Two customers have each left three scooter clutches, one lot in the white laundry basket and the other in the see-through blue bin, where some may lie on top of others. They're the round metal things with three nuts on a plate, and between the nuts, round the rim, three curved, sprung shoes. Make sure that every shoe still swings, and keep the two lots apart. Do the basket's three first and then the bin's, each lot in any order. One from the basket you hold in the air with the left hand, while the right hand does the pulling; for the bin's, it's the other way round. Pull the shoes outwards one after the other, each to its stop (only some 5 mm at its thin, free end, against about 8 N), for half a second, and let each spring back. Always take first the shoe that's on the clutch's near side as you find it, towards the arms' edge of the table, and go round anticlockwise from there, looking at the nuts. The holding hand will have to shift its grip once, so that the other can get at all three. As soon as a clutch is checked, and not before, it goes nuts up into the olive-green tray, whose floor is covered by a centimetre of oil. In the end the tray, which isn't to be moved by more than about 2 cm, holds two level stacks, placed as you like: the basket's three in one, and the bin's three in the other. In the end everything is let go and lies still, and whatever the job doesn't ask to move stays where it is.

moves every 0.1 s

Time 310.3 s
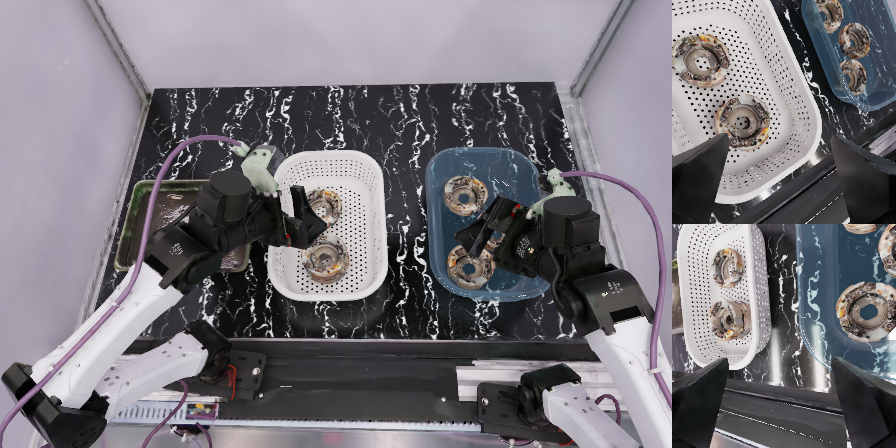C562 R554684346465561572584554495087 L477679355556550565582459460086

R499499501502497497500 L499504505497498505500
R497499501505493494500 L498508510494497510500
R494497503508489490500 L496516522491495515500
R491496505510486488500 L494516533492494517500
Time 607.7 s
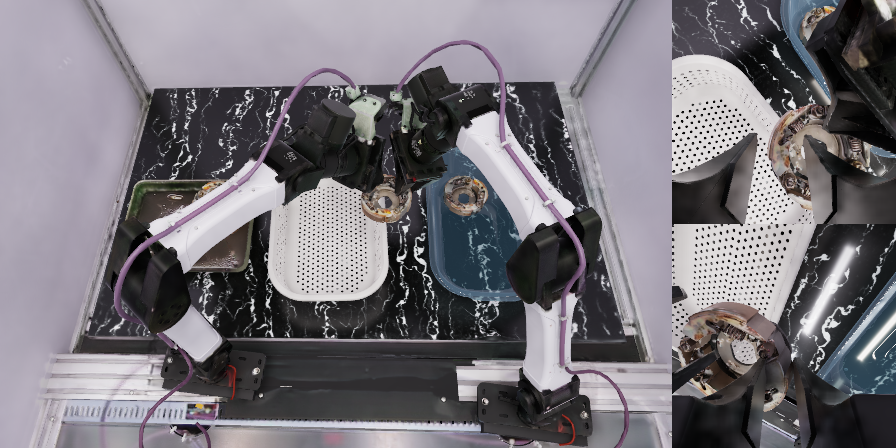C562 R523695382462591515588531535023 L508685383558561554577480440040

L500523496496501505500
L499521497496501504500
L499515498497501503500
L499507498
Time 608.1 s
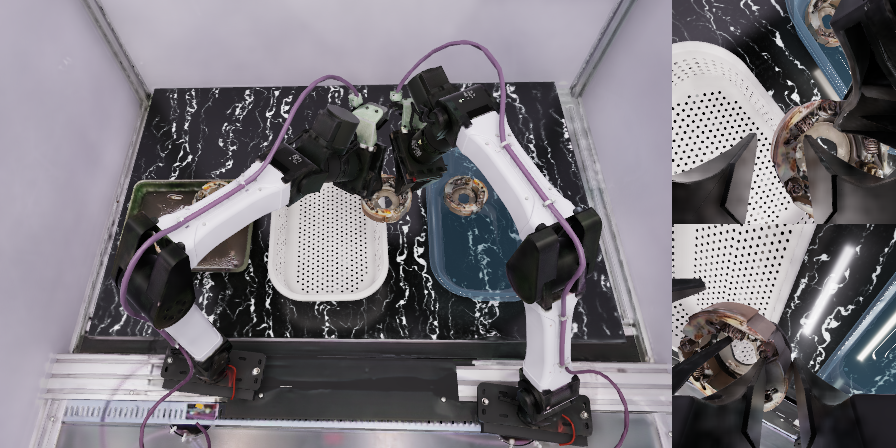C562 R523695382462591515588531535023 L508691383556565552578480441040

hold
hold
hold
L501499497500501500460
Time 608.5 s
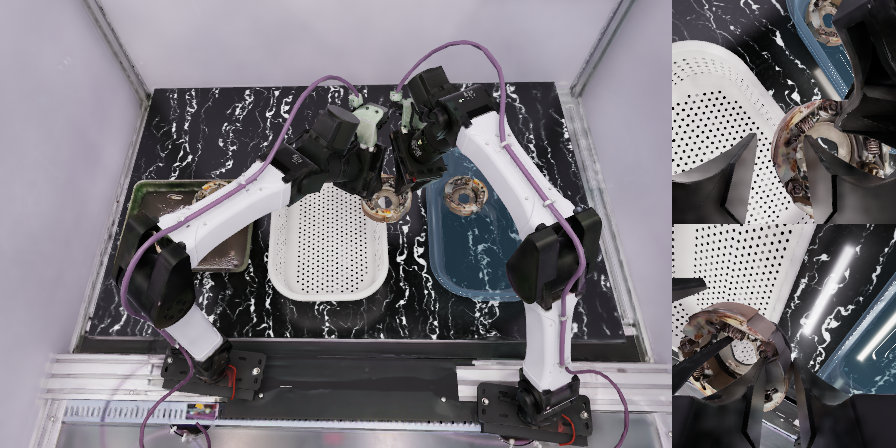C562 R523695382462591515588531535023 L508691383556565551578480440034

L501499495500501500460
L500500497501500500473
R500500498 L500498499500498499479
R500499498 L498498500500493499479
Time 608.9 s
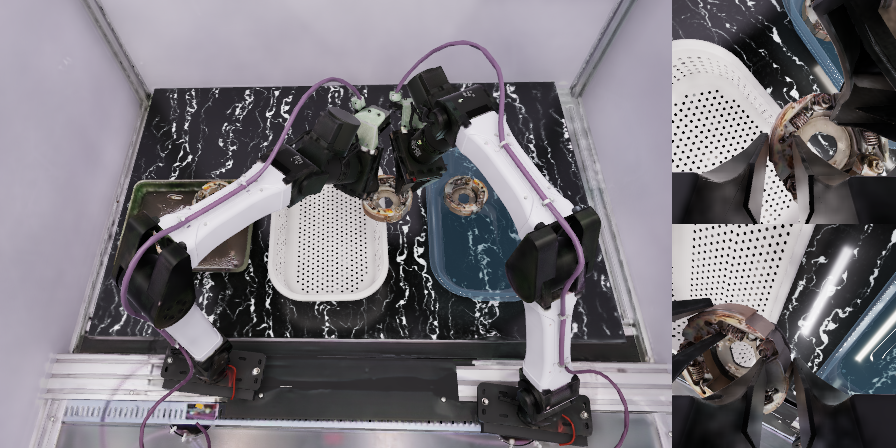C562 R523695382462591516588530536023 L508692382557565550577481439022

R500498498 L496497500500489499479
R500498498 L493497501499483499490
R500498499 L489497503499478499490
R499498500 L488496503499478499490
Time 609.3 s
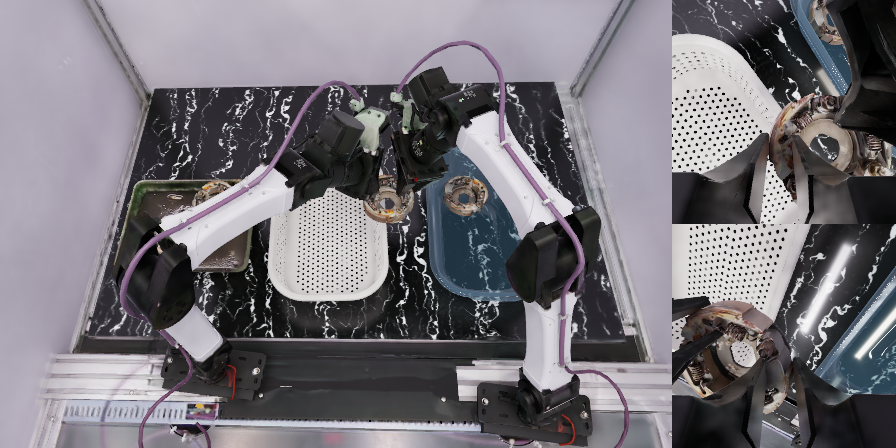C562 R524695382463592515589530535023 L509692382552566555581482445021

R498497500 L488496503499480499490
R498497500 L490495503499484499490
R498497500 L490495503499487498490
R498498500 L490495503499488498490
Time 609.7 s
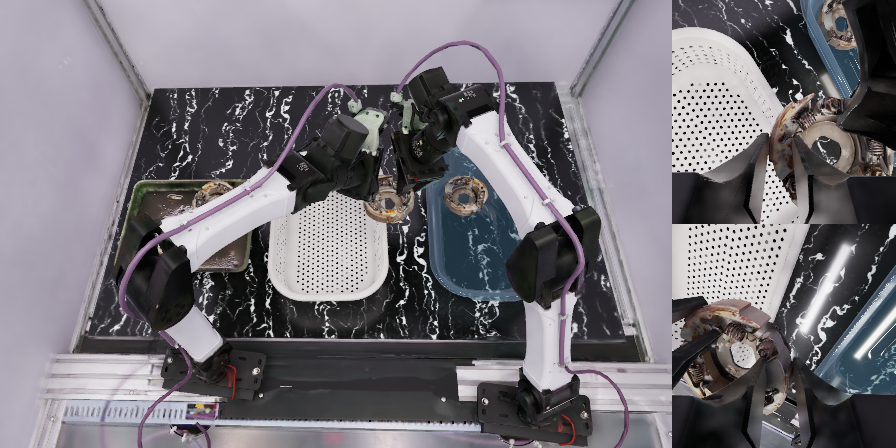C562 R524695382463592515589530535023 L508693382548566558585482450021

R498498500 L490495503499489498490
R498498500 L491495503499489498490
R498498500 L491495503500490498490
R498498500 L493495503500492498490
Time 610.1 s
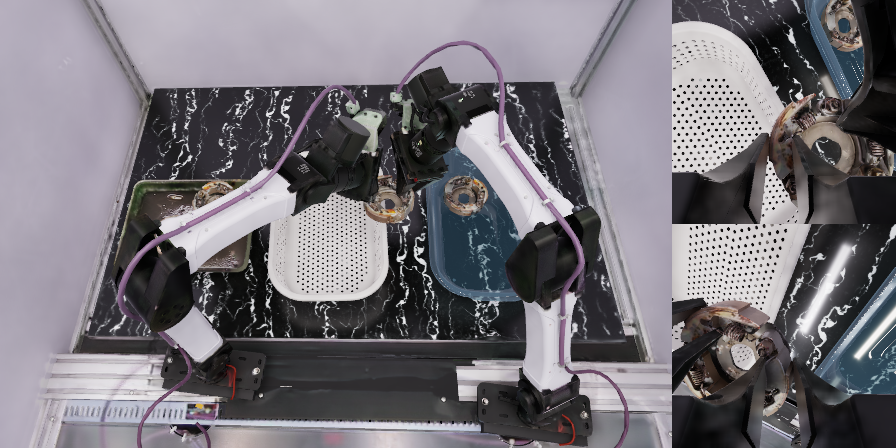C562 R523695382463592515589530536023 L508693381546566559587481454021

R499498500 L494495503500494499490
R500498500 L496495504501496499490
R500498499 L498495504
R501499498 L499495504
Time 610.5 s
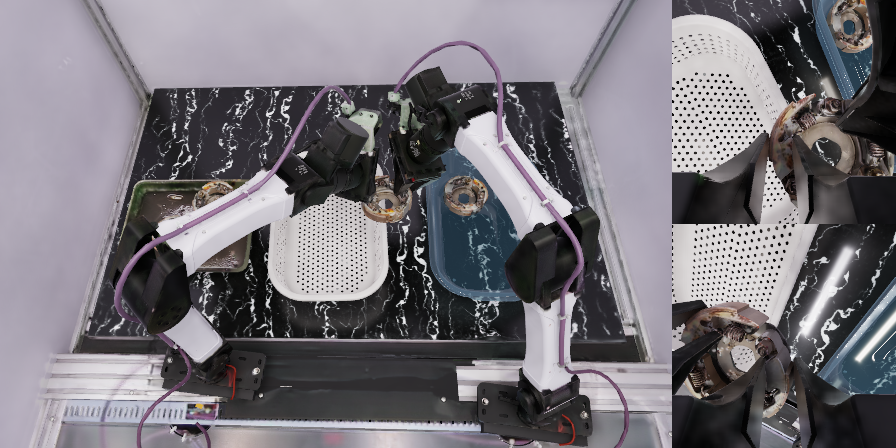C562 R522695382462591516588530536024 L507692381544567560588481457021

R501499498 L500496504
R502499498 L500496504
R502499498 L500496504
R502499498 L500496504
R502499498 L500496504
R502499498 L501496503
R502499498 L500496503
R502499498 L501496503
R502499498 L500496503
R502499498 L500496503
R502499498 L501497503
R502499498 L501496503
R502499498 L501497503
R501499498 L501497503
R501500498 L503497502501506499490
R501500498 L506497501501512499490
R502501497 L509498499501519499520
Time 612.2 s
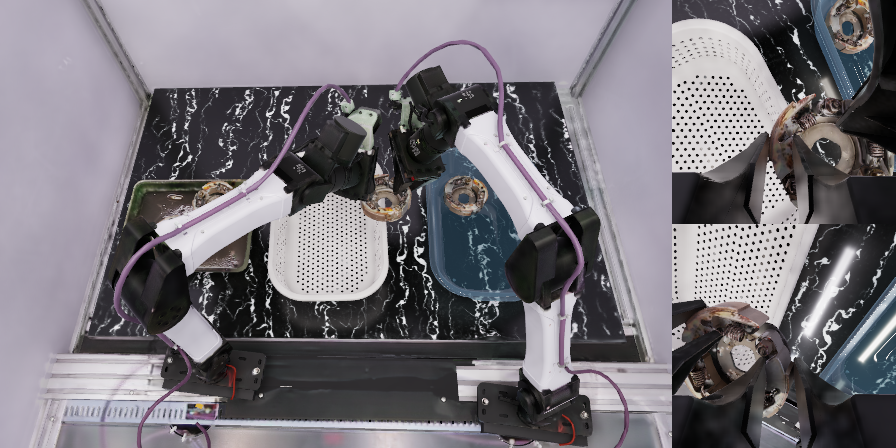C562 R522695382462591516589531534024 L506692382546566560587480455021

R502501497 L512498497502523499520
R502502497500497499490 L510495495501520499519
R501502498501496498490 L511493490501519500500
R499502497501497498490 L504485486500515501500
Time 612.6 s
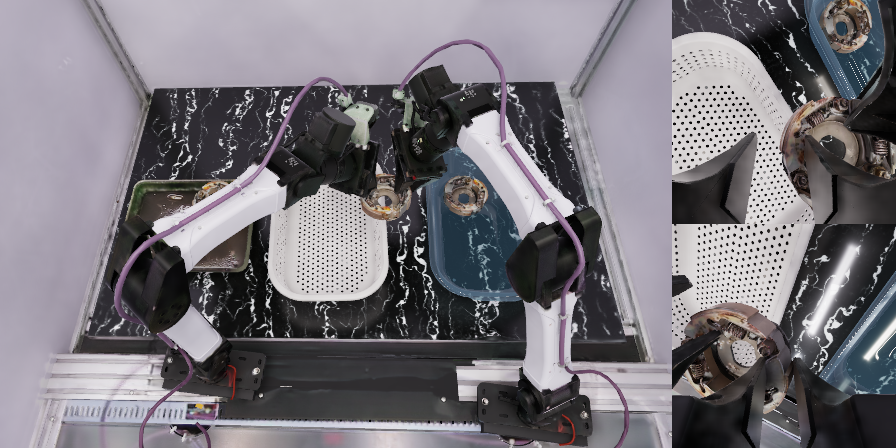C562 R523695382461591516589532532023 L505691384551564557583479448041

R500502498 L497476485499512501500
R501502499501499498490 L496476485499511501500
R502502499503507499490 L497481482495503502500
R500501502506516500490 L504495474489499504500
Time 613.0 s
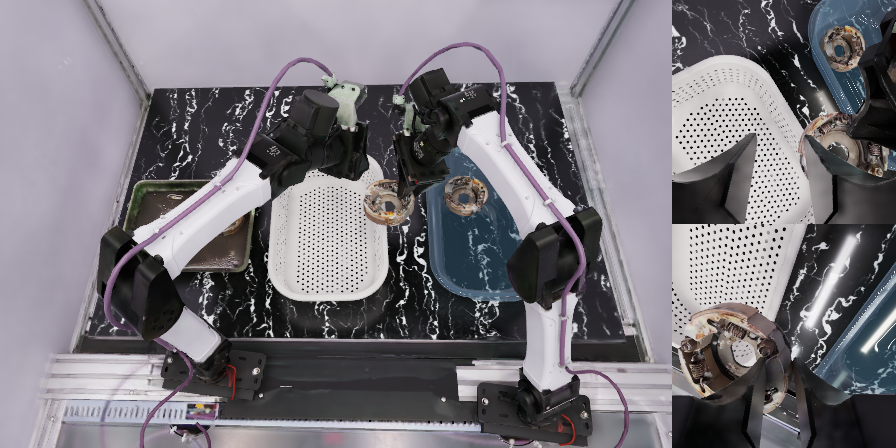C562 R525696379464593512590531531023 L501679387550559563585479451041

R500499503508524501490 L508508467483494506500
R496493508511529503490 L510515461480490506500
R493491514514531504490 L510523459478488507500
R492492518514530505490 L509530461478488508500
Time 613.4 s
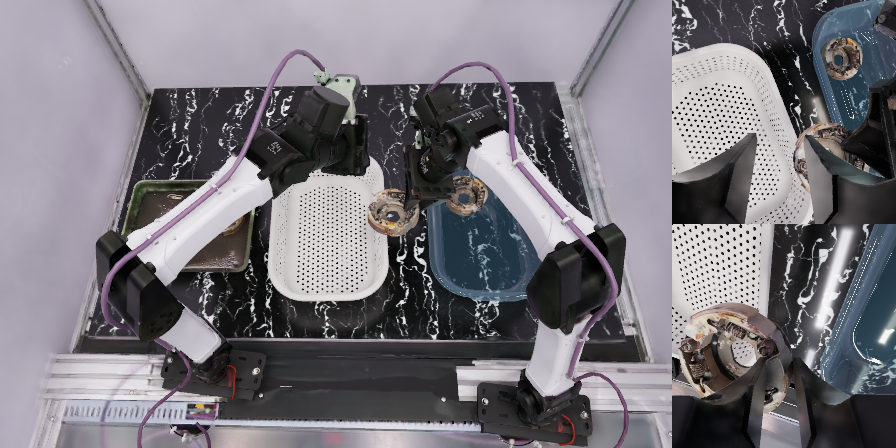C562 R527696373470593520595528512023 L501674384540562567592475469041

R492494521513525504490 L508533466479492508500
R492496524513523504490 L507536468480494509500
R492496525513523504490 L508535468481494509500
R492496524513524504490 L510533467482494509500
